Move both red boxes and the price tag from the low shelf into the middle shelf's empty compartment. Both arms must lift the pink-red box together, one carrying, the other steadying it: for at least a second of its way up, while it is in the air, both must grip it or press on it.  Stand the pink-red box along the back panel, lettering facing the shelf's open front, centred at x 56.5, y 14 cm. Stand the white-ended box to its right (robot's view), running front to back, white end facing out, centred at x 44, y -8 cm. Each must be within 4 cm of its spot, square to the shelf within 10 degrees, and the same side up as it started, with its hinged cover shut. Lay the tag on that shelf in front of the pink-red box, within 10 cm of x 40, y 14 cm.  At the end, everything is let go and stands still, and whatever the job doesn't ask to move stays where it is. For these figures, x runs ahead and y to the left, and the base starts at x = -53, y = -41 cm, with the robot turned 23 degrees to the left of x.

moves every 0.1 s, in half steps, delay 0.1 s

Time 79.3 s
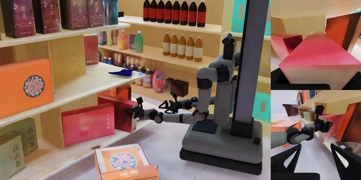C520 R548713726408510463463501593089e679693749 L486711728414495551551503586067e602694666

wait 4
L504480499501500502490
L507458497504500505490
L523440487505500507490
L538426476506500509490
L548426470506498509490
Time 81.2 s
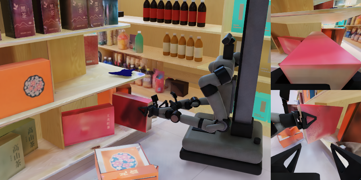C520 R548713726408510463463501593089e679693749 L512698706419496559559503581068e630698641

L510452449507532506490
L501454444504526509490
L501454448506526509490
L504454451507534506490
L498464447503526507490
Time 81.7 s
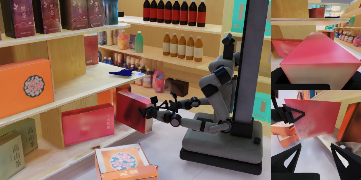C520 R548713726408510463463501593089e679693749 L513693692436494576576501565068e630695631

L487470445504524505490
L485468448505532502490
L479462448502524506490e455478462
L475456448503522507490
L478460446504532505490
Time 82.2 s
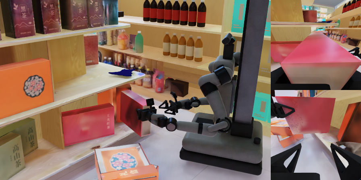C520 R548713726408510463463501593089e679693749 L511690679452495587587502548068e624691622

L475460448504526505490
L468444446503520507490
L474430450505526507490
L472404453505522507490
L470388456503512507490
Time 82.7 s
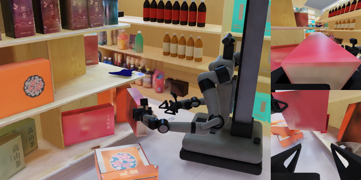C520 R548713726408510463463501593089e679693749 L507682666477493597597500523068e610683616

L481374475504508505490
L486364486504504505490
L489360489503500507490
L494352500504502509490
L493352499503502507490
